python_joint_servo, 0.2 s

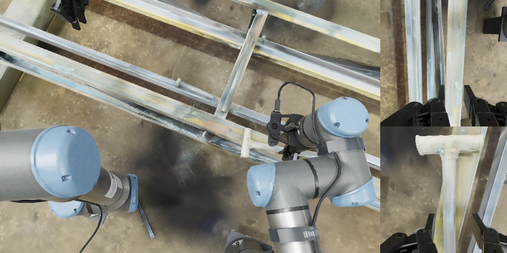R joints -61 -72 -114 -83 91 -73, 381 -242 461, 0 2 -100, 98 20 0, 46. L joints -64 -98 -71 -116 98 -247, 467 424 586, -29 2 -96, -96 -2 29, 25. Camera 159 -32 1215, 22 9 -97, 37 -93 0
right.servo_j([-1.063, -1.265, -1.988, -1.454, 1.592, -1.281])
right.gripper.move(0.046)
left.servo_j([-1.122, -1.710, -1.232, -2.027, 1.709, -4.317])
left.gripper.move(0.025)

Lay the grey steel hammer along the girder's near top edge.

right.servo_j([-1.064, -1.275, -2.064, -1.371, 1.592, -1.282])
